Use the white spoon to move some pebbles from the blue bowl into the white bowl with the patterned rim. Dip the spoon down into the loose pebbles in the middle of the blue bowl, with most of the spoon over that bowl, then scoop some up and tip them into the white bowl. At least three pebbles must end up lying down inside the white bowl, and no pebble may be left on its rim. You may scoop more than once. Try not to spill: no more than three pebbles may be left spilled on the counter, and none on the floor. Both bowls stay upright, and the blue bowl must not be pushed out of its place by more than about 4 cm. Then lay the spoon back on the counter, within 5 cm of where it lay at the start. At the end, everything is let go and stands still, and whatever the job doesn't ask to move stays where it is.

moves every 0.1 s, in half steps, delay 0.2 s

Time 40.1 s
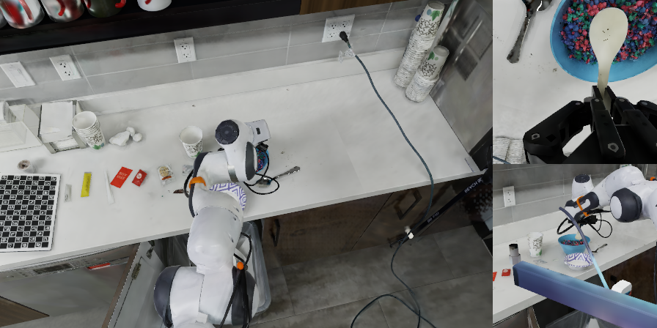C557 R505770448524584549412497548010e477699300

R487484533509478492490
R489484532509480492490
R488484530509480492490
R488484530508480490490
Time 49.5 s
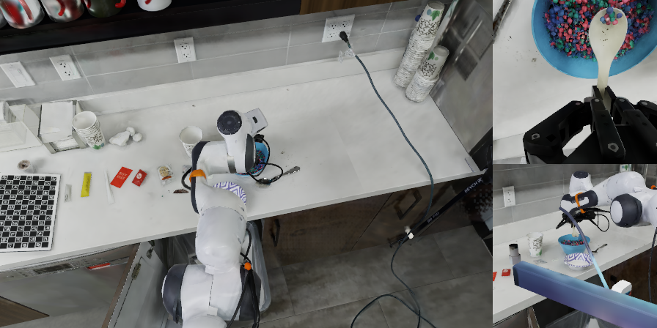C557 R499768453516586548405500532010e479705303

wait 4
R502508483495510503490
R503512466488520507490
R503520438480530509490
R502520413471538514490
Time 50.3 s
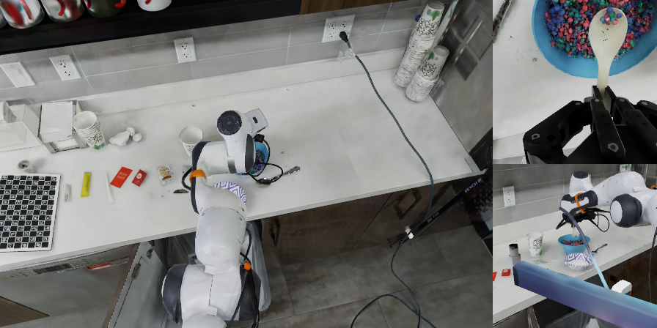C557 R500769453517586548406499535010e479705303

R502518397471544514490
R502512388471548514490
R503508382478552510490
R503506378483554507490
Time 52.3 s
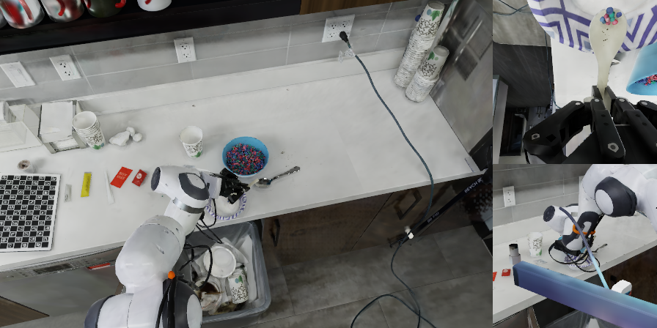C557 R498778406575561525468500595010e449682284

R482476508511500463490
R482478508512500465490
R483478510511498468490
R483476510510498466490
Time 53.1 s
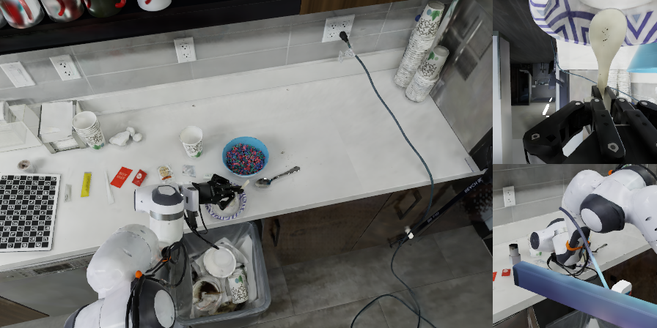C557 R493776403590534528470501595010e437688284

R477482516509498476490
R479484519508498482490
R484482523506498487490
R487482526505498488490
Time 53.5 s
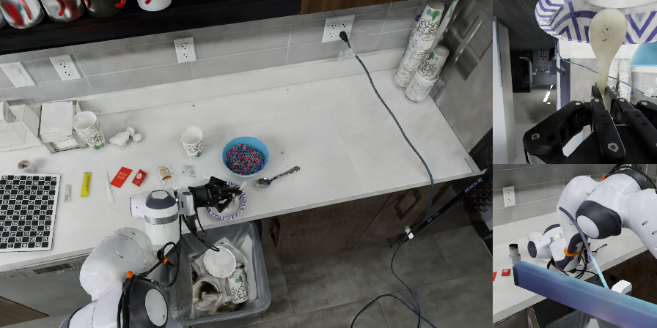C557 R492775402592525529470501595010e433690284

R489482525504498491490
R488482523504498491490
R489488520503498494490
R490496515
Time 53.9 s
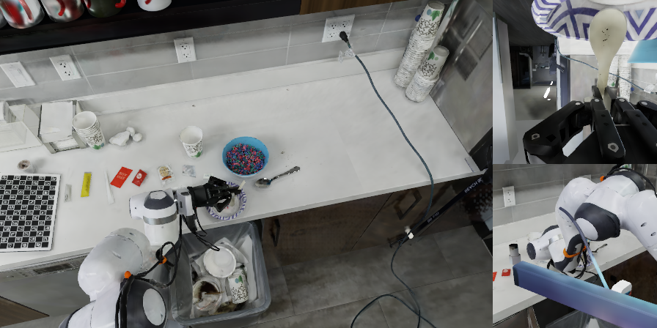C557 R491774403593522529470500595010e432692284

R492502507
R497506502
R502504499
R504502500
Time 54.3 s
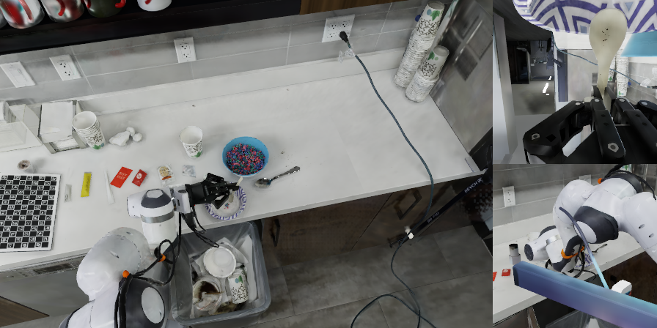C557 R490773405593519531469500595010e431693285

R506500499
hold
hold
R496500498
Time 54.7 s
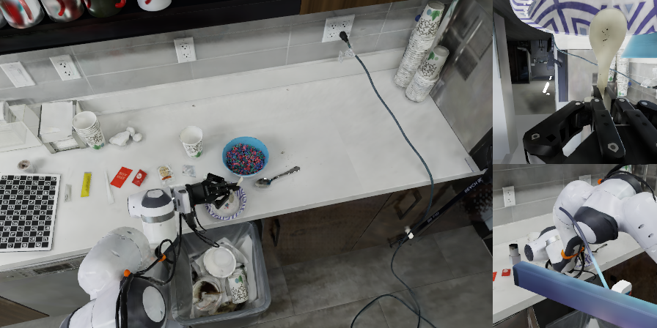C557 R490773405594519530469500595010e432694286

R496500498
R496498498
hold
hold
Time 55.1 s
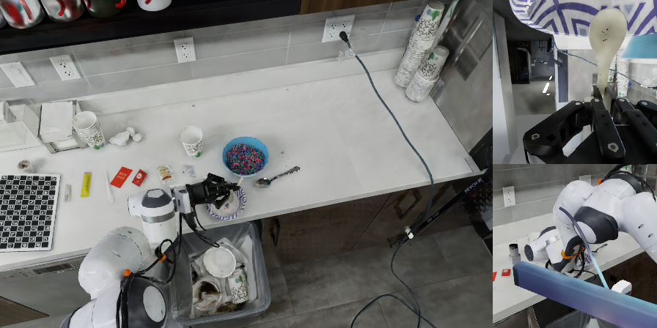C557 R490773405593519530469500595010e432694286

hold
hold
R501502497
R501504497
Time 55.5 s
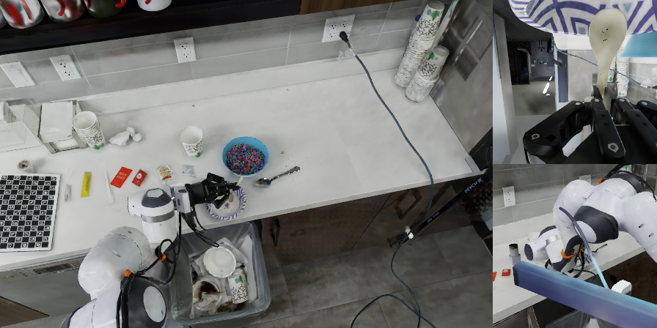C557 R490773405593519530469499595010e432693285

R502504496
R502504496
R513496499494500510490
R524490502492500521490
R539482507487498538490
R549476508483500550490
R554476505480500558490
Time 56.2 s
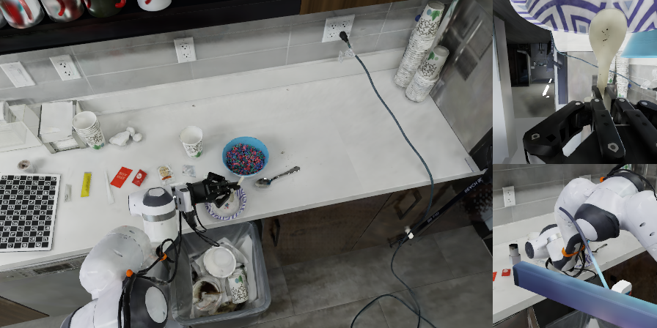C557 R491772406593522530469500595010e434691285

R553480504481502559490
R548492500482504561490
R547504498483506558490
R547516498487508556490
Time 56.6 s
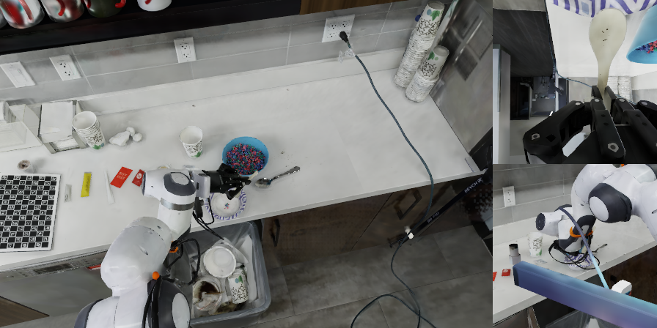C557 R501768408584547526471499596010e446683284

R549524501488510555490
R553532504490514554490
R556538504491518552490
R556544504493520551490
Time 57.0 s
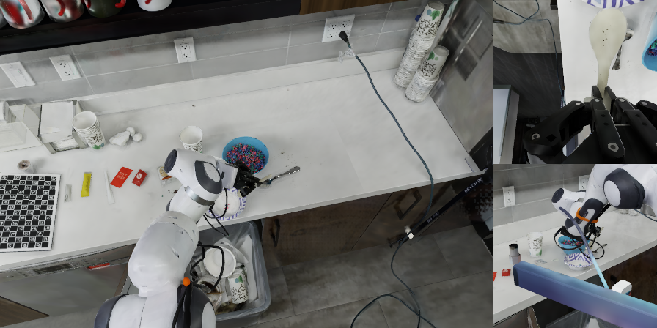C557 R509768405568571517477498597010e458678283

R558548503492522549490
R555558503492522549490
R552568502489524548490
R542590505491520547490
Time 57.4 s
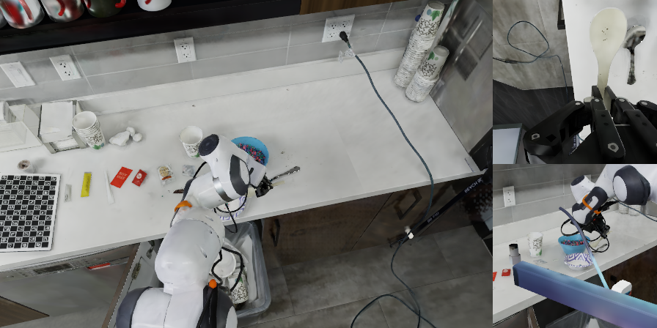C557 R518772403548587509487496599010e467678284

R533604509490518545490
R520598511491512536490
R511594515493508527490
R500586516495504519490
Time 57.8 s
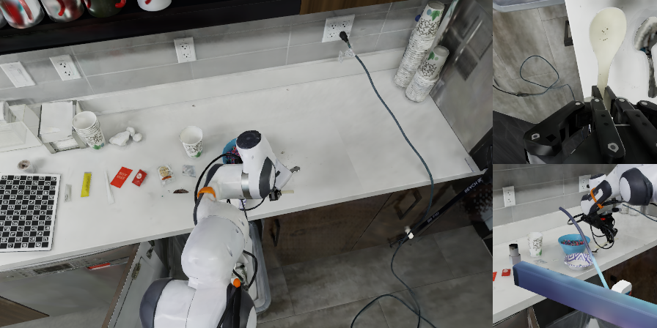C557 R525780401527596503498497600010e476682288

R493578516496502516490
R493570516496502514490
R497558515497502511490
R504552514498502508490
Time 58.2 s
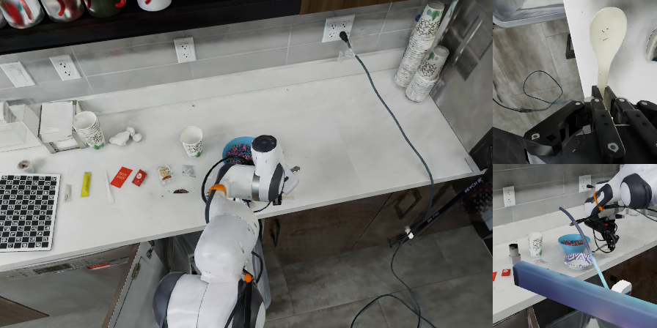C557 R525789401518598501500499600010e480686291

R506548515500502507490
R506548515500502507490
R505546516500502507490
R505546516
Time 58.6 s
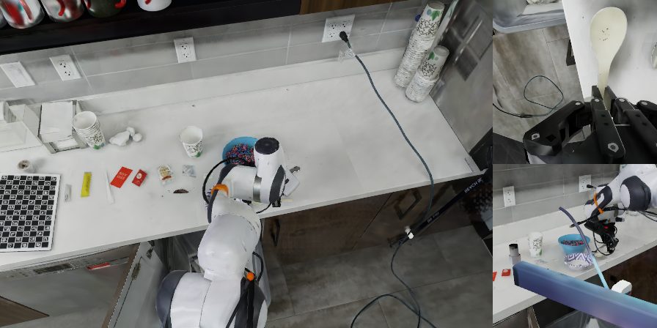C557 R525793401515599500500500600010e481688293

R505548516
R506546518
R506542518
R507536517
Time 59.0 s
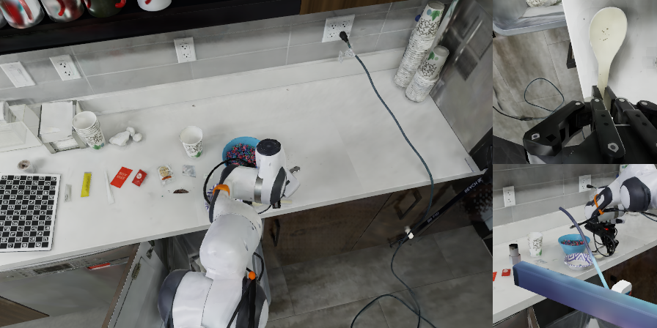C557 R525796401513599499500501600010e481689293

R507532517
R506530515
R506530515
R508530514
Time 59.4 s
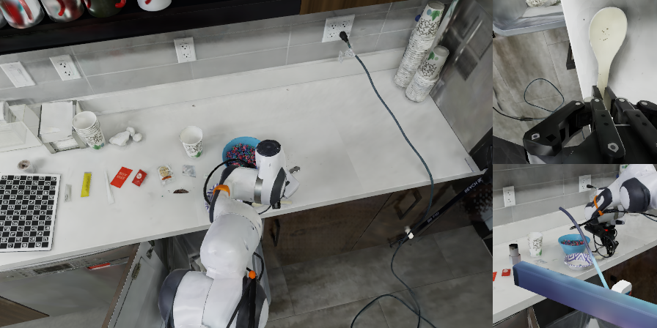C557 R524797401513599499500500600010e481690294

R506522510
R506512506
R502502503
hold
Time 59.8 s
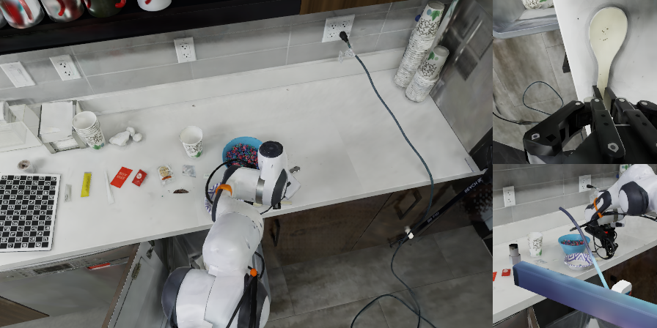C557 R525800403512599500501500600010e482693296

R500502496
R499502494499500498519
R499502494499500498519
R499502494499500498519
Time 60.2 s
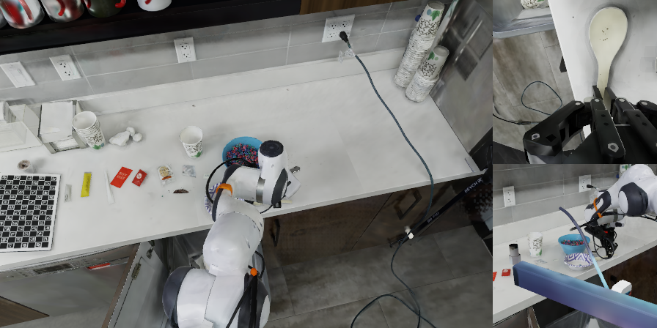C557 R525800404512599500501499600010e482693296

R499502494497500499510
R499502494
R499502494
R499500494
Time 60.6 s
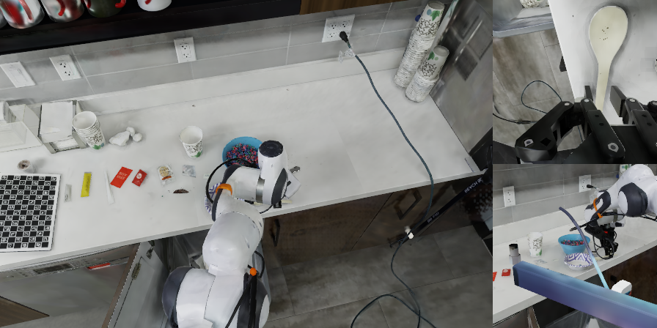C557 R526800404512599500501499600030e482693296

R499500494
R499500494
R499500494
R499500494
R499500494
R497488495
R497474495
R497448495
R495422496
R483398494502500508540
R469382490503500512540
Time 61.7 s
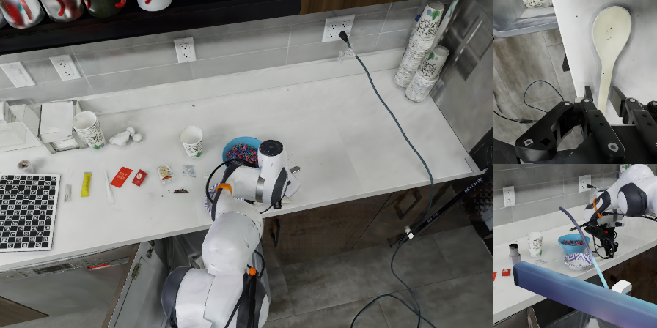C557 R526799403512599499501501600030e482693296

R442374480502500524540
R421370472503500533540
R410376469503498537537
R412382464504498539528
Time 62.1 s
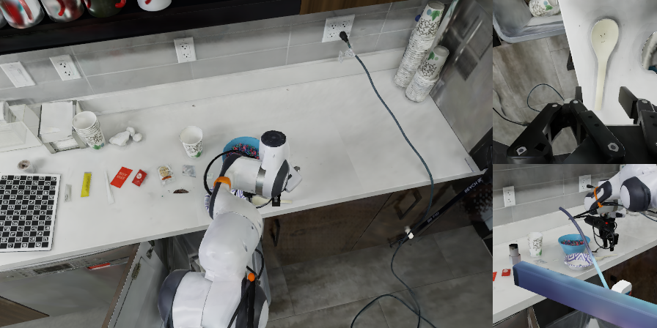C557 R521787401506600498501502600055e481688292

R427400466505498532519
R441418467504500527510
R462446474504500519500
R476466479504500511500
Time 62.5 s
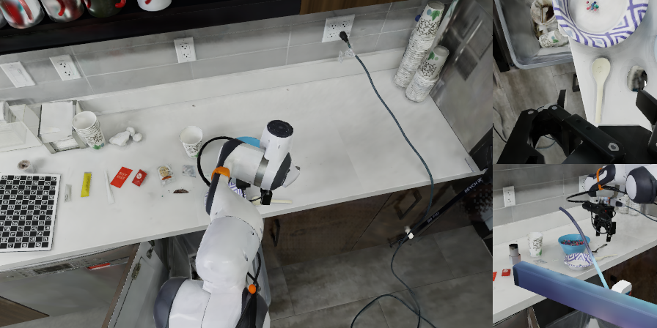C557 R509771398487599499501502600087e481681287

R488480484503500505500
R492484486
R494482490
R495480491
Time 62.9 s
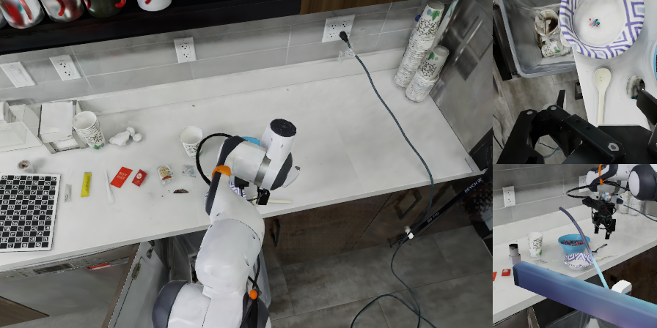C557 R506769397484599498500502600087e482679285

R498478492
R499484494
R501492497
hold
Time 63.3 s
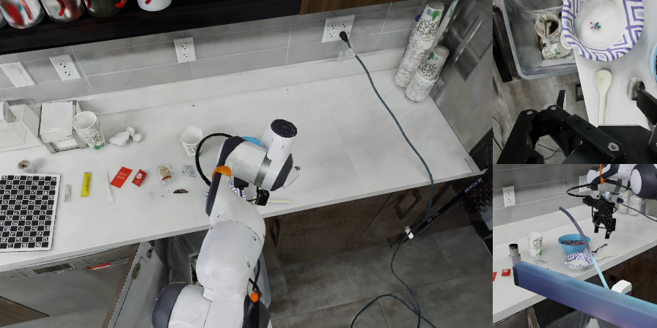C557 R506767396483598499500501600087e482678283

R502506503
R503508505
R504506507
R504502507
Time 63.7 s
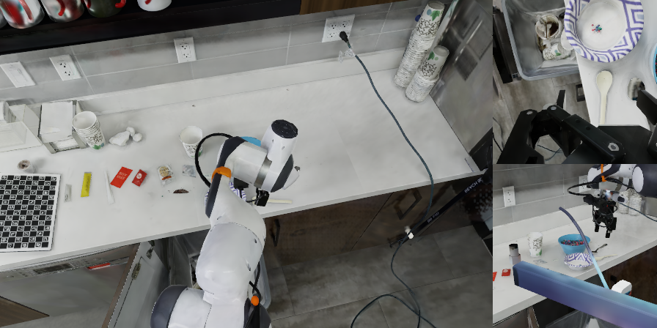C557 R505766395482598500501500600087e482676282

R503502505
R503502505
R503502505
R502502503
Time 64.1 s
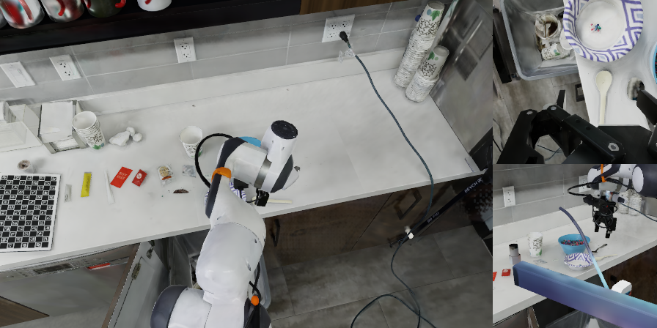C557 R505766395483598500501500600087e482676282

R502502503
R502502503
R502502503
R502502503
R500500504
R500500504
R500498504
R500498504
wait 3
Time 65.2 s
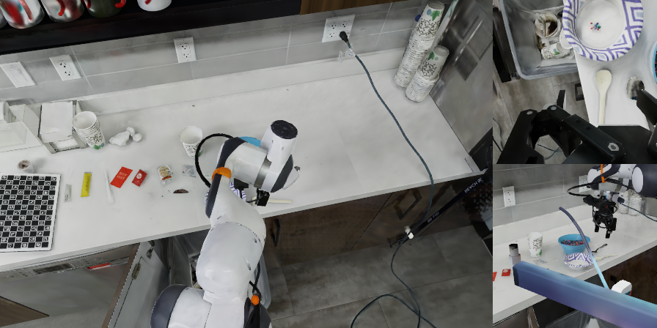C557 R506767396483599500500500600087e482677282

hold
hold
hold
hold
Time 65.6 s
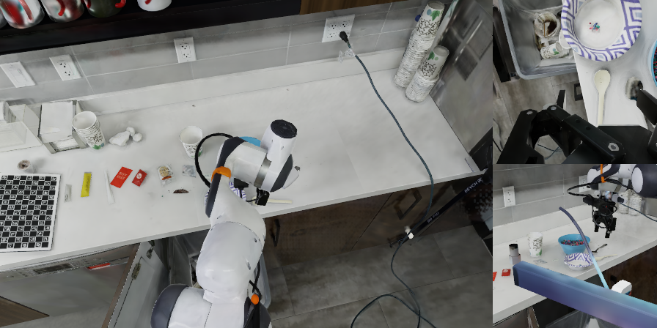C557 R506767396483599500500500600087e482677282

hold
hold
hold
hold
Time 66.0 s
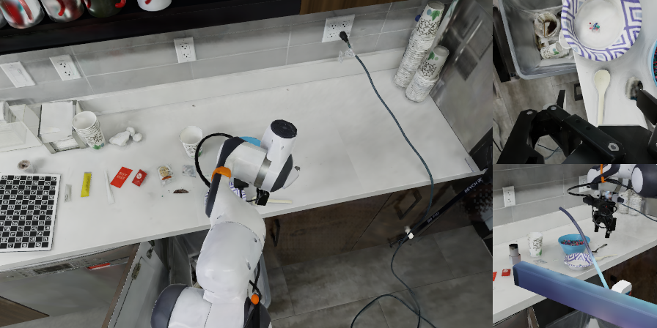C557 R506767396483599500500500600087e482677282

hold
hold
hold
hold
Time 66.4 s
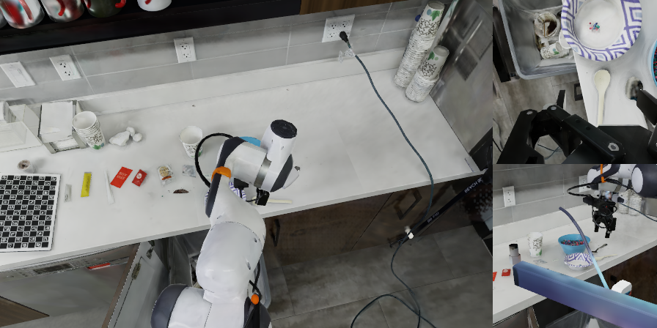C557 R506767396483599500500500600087e482677282

hold
hold
hold
hold
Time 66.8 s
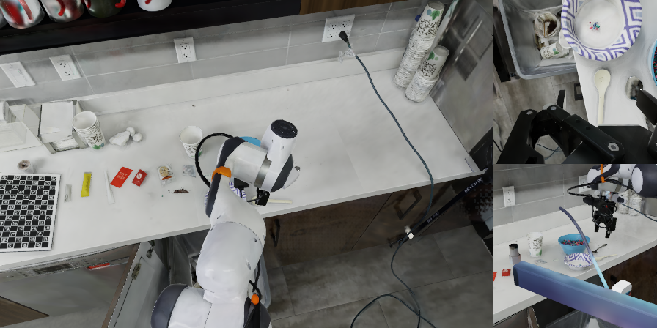C557 R506767396483599500500500600087e482677282

done
